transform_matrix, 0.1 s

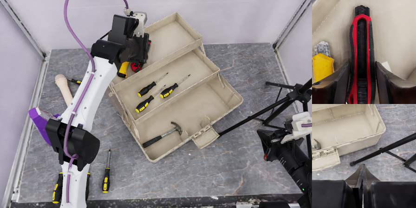R 229 -265 246, 92 22 -31, 23 -97 0, 0. L 553 83 210, 68 -32 -66, -33 -94 11, 36. Camera 28 37 842, 45 0 -89, -3 -100 -1
right matrix: 0.303 0.235 0.924 0.229 0.075 -0.972 0.222 -0.265 0.950 0.002 -0.312 0.246; gripper: 0.000
left matrix: 0.657 -0.331 0.678 0.553 -0.145 -0.937 -0.317 0.083 0.740 0.110 -0.663 0.210; gripper: 0.036

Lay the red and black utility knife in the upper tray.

right matrix: 0.303 0.235 0.924 0.229 0.076 -0.972 0.223 -0.265 0.950 0.003 -0.312 0.246
left matrix: 0.584 -0.370 0.723 0.563 -0.132 -0.922 -0.365 0.075 0.801 0.117 -0.587 0.226; gripper: 0.000
